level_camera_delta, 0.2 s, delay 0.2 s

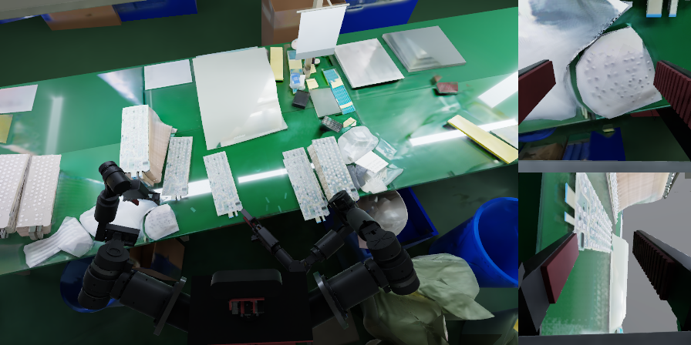R -76 1255 418, -63 20 75, -12 -98 16, 53. L -508 1192 453, 1 100 3, 100 -2 1, 86. Camera 1312, -1 89 45, 100 1 0

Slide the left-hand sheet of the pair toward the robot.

R487506522494500495488 L500500500
